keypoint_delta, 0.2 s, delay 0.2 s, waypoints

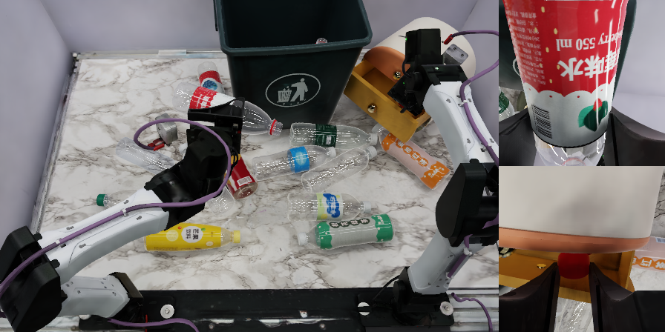R 364 787 614, 33 76 56, 73 17 -66, 29. L -30 683 501, 5 16 98, 7 -98 16, 53. Camera 974, 0 87 48, 100 0 0

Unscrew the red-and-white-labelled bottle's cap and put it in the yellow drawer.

R504517507502498506519499485 L500499500499515497501486501
